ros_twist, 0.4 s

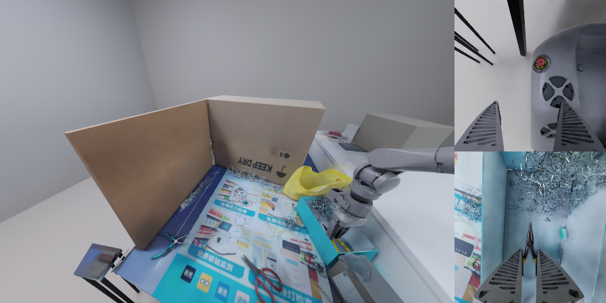R 363 -462 60, -3 0 -100, 9 -100 0, 27. L 31 278 -290, 26 0 -97, 1 -100 1, 119. Base. Camera 46 23 667, 87 0 -49, 0 -100 1

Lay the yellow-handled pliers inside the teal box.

right_twist: {linear: {x: 0.005, y: 0.000, z: -0.057}, angular: {x: 0.01, y: -0.06, z: 0.01}}
right_gripper: {position: 0.000}
left_twist: {linear: {x: 0.000, y: 0.000, z: 0.000}, angular: {x: 0.00, y: 0.00, z: 0.00}}
left_gripper: {position: 0.119}
cmd_vel: {linear: {x: 0.000, y: 0.000}, angular: {z: 0.000}}
